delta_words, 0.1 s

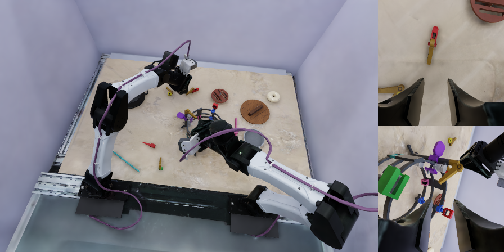R 59 687 368, -58 52 63, -18 -83 52, 31. L -6 777 628, 57 71 42, 63 -6 -77, 35. Camera 864, 2 88 47, 100 -2 0

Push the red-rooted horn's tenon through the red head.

R right 0 tipaway 0 open 1 L right 12 down 24 away 23 tipaway 3 cw 12 tipleft 2 close 1
